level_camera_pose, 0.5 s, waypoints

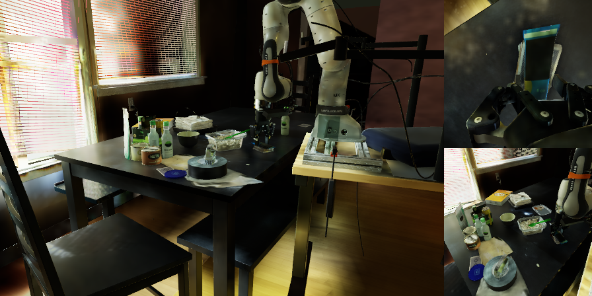R 197 394 1494, 0 100 0, -84 0 -54, 58. Camera 427, 0 27 96, 100 0 0
R549599623500600500416500446058

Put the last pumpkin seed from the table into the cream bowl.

R550594623500600500416500446066
